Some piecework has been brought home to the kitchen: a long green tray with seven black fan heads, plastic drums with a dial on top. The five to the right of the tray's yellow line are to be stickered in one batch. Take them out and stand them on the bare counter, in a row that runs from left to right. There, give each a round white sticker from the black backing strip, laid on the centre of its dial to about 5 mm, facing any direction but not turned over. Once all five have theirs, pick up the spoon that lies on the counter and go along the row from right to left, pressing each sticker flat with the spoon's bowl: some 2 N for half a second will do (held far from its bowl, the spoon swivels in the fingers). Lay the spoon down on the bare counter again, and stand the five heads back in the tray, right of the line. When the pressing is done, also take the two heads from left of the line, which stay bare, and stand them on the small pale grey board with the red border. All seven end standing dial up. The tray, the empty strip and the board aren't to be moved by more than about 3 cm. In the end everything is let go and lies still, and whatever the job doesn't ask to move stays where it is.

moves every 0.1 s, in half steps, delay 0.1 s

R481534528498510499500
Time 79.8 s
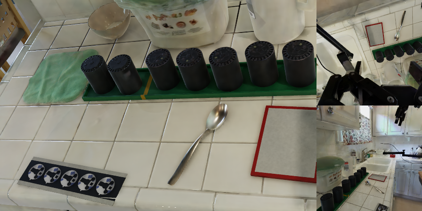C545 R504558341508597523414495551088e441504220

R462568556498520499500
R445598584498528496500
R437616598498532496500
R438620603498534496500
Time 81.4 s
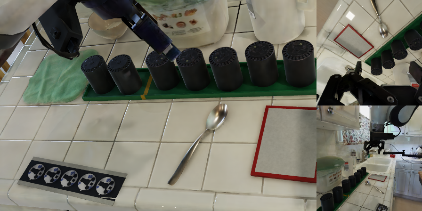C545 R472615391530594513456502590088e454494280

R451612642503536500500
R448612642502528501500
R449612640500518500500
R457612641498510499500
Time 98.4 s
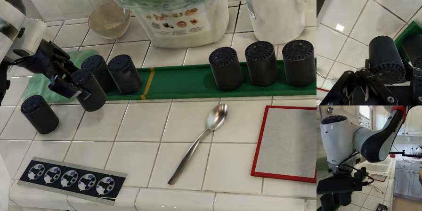C545 R411653420533593514470497595061e439525326

R427504486492504501490
R425510490493504502490
R425512492493504502490
R442510493493504502490
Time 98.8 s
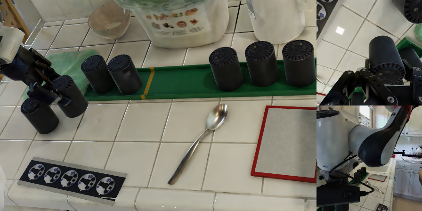C545 R401654419533593513470497595061e435528326

R462526493492504501490
R483536492492504501490
R495538494492504501490
R499538494494504501490
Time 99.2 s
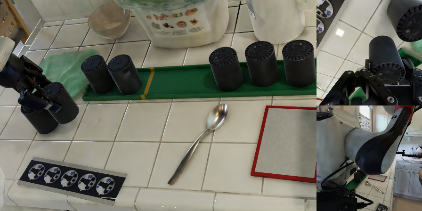C545 R395658419533594513470497595061e432532328

R500532497
R498526499
R499520502
R498516503
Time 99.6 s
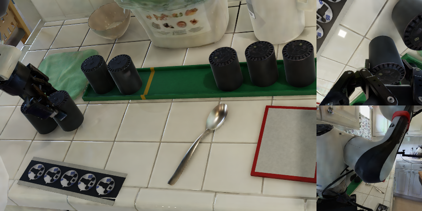C545 R395663418533594511472499596061e431536330

R498516503
R496516502
R497514500
R499512502
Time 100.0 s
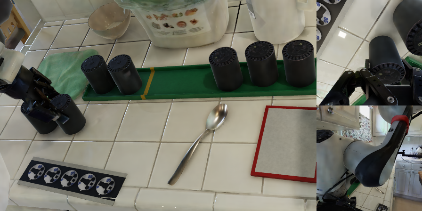C545 R395667418533594510472499596061e431537330

R498506503
R499500504
hold
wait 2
R499500502499498502528
